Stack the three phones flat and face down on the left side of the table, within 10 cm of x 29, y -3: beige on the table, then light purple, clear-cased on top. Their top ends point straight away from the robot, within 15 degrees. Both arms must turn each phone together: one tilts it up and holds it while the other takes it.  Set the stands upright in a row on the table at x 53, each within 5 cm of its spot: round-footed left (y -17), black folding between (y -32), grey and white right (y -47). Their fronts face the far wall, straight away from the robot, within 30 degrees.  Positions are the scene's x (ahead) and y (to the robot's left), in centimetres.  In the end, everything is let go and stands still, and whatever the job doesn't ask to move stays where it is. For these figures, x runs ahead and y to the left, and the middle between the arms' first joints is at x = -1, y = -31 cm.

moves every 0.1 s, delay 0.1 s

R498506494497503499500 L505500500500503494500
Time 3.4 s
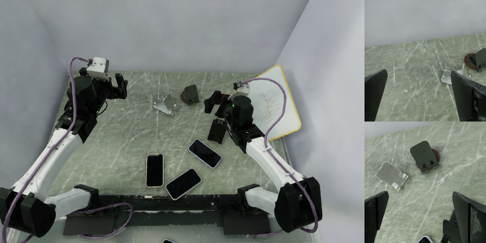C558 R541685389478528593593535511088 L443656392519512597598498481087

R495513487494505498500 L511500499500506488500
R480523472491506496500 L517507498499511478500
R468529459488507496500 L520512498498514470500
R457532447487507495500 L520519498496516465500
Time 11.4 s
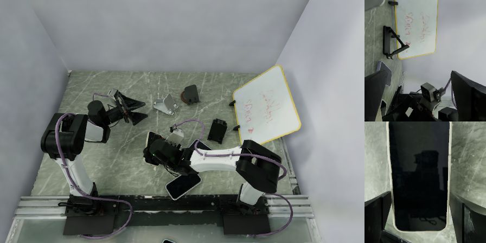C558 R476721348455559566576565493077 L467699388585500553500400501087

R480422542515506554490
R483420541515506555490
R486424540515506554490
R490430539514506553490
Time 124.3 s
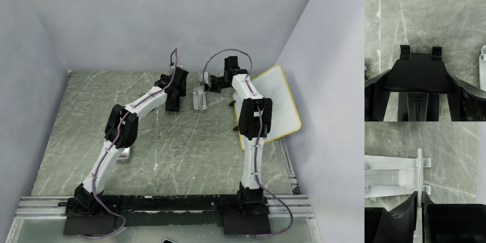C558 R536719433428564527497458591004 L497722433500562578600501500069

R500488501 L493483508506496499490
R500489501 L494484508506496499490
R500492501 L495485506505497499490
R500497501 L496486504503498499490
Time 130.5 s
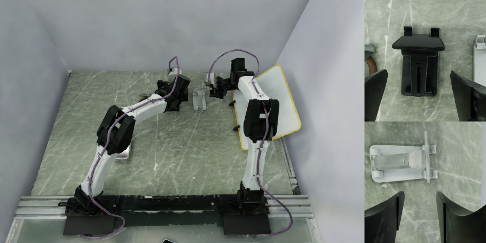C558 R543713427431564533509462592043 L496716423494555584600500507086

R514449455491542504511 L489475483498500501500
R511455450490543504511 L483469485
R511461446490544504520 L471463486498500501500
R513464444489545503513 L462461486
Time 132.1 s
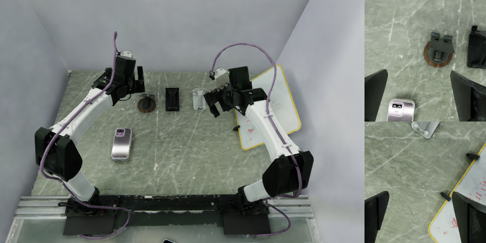C558 R546687386473575560582486555086 L445682405491560579599500512086

R505492499503504500500 L450500478493507501500
R503495500502503500500 L450500479493507501500
L450502480493507501500
R500503502 L451504480493507501500
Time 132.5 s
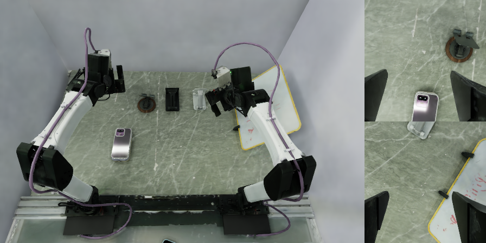C558 R547684385475574563584485551086 L427677400490562578599500513086

R500503501 L454508481493507501500
R499503501 L456511482494506500500
R499503501 L467514486495505500500
R499502502 L477516489496504499500
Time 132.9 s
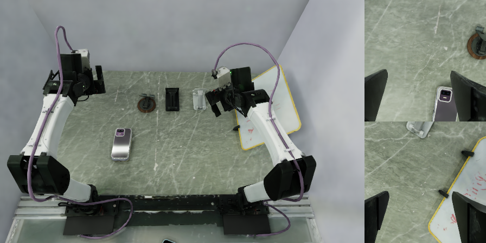C558 R547685385476574563585485551086 L410676395487564576599502516086

R499501502 L491515493497505499500
R499501502 L499513496497506499500
R499501502 L503510498498506499500
L502508499499505499500
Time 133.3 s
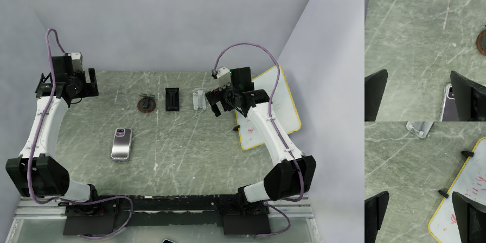C558 R547684386475574563585485551086 L408677394487565575599502515086

L502508499499504499500
L502508499499504499500
L501507500499503499500
L501504501
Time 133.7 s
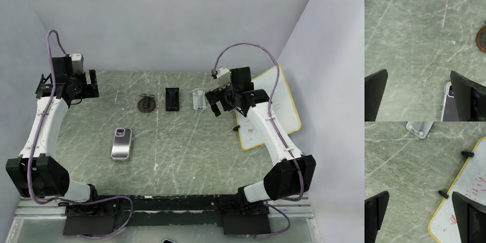C558 R547685386475574563585485551086 L408679393490567574599502512086

hold
L500500502
L500499502
L499498503
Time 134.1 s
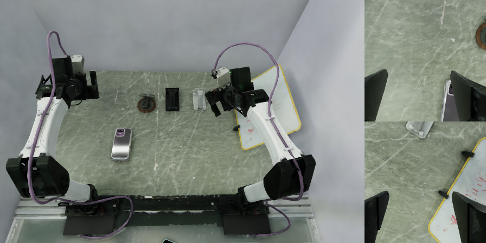C558 R547685386476574563585485551086 L408680393491567574599501511086

L499498502
L499499502
hold
hold
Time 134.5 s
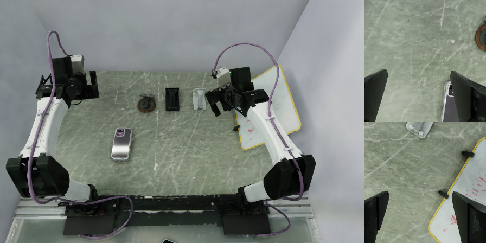C558 R547685386476574563585485551086 L408679394491566574599501511086

hold
hold
hold
hold
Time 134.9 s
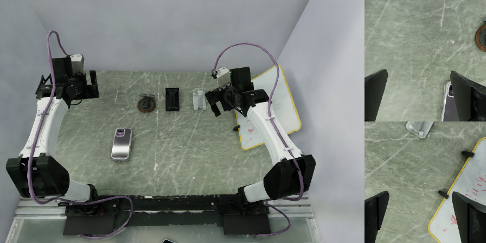C558 R547685386476574563585485551086 L408679394491566574599501511086

hold
hold
hold
hold
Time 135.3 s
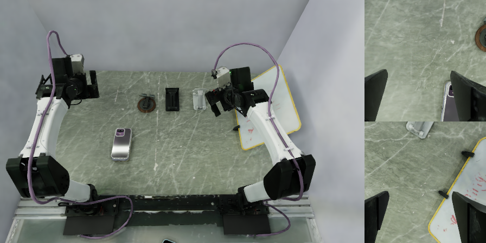C558 R547685386476574563585485551086 L408679394491566574599501511086

hold
hold
hold
hold
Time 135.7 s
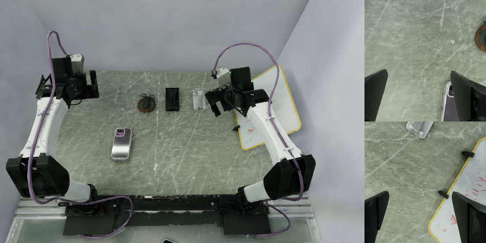C558 R547685386476574563585485551086 L408679394491566574599501511086

done
